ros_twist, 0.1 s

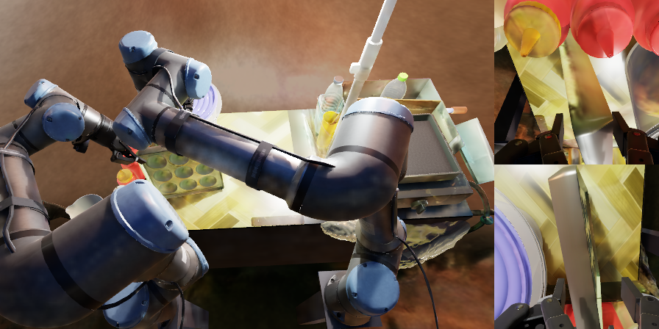R 422 206 295, -5 0 -100, -100 1 5, 55. L 415 311 234, -3 -51 -86, 100 0 -3, 48. Camera -85 -7 984, 51 0 -86, -5 -100 -2

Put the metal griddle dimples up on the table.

right_twist: {linear: {x: 0.009, y: 0.001, z: -0.015}, angular: {x: -0.02, y: 0.00, z: 0.06}}
right_gripper: {position: 0.055}
left_twist: {linear: {x: 0.000, y: 0.000, z: 0.000}, angular: {x: 0.00, y: 0.00, z: 0.00}}
left_gripper: {position: 0.048}
